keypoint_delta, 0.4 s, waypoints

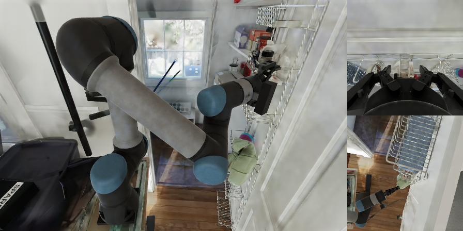R 338 198 527, 85 0 52, 0 100 0, 85. Camera 667, 0 54 84, 100 0 0

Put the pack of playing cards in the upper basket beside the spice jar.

done
